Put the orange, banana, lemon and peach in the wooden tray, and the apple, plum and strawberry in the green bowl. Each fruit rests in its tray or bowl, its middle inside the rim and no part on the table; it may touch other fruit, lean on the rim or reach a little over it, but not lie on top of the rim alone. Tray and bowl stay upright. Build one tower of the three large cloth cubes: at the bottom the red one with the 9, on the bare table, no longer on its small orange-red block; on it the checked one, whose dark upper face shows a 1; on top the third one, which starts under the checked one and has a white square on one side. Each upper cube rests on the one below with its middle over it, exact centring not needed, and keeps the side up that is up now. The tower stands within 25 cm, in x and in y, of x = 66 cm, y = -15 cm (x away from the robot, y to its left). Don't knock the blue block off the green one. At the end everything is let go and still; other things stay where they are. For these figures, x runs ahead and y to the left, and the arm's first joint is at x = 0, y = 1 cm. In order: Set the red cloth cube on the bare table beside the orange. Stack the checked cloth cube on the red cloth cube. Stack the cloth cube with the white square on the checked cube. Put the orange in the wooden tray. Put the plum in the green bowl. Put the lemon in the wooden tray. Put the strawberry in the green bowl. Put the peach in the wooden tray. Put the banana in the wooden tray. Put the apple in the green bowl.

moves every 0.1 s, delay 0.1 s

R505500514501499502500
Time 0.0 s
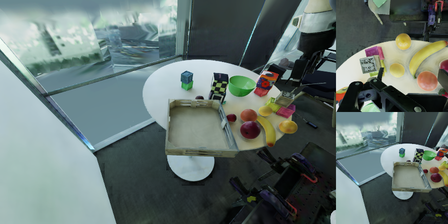C546 R621563349533594490423521440088e634459249

R510500527501498504500
R516500540501497505500
R519500549501497506500
R518500552501497507500
R516501553501497507500
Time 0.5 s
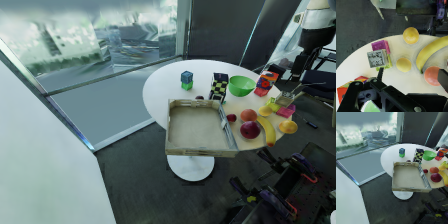C546 R626563359529596493424518438088e633459254

R515501554501497507500
R515501553500497507500
R516501554500497507500
R516501555501497507500
R516501555501497507500
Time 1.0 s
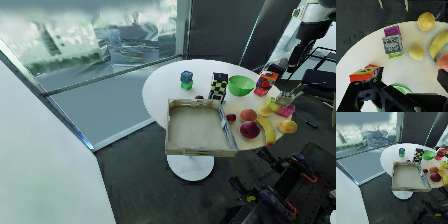C546 R633564376521598495425513436088e631462265

R516502555501496507500
R517504556501496507500
R517505556501496507500
R517509556501496507500
R517513555502496507500
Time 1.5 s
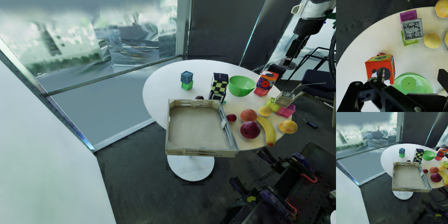C546 R639565393512599497426507433088e630467279

R516515554502496507500
R514519549501497506500
R512521543501497505500
R508520536501497505500
R504515527501497504500
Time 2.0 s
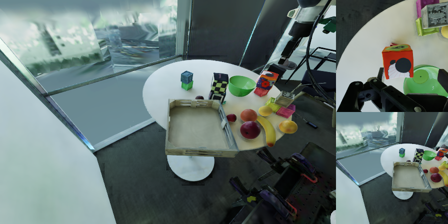C546 R645572406506600498428503431088e630473291

R502513521502498504500
R500511516502498503500
R499510513502498503500
R499509512501498503500
R499509511501498503500
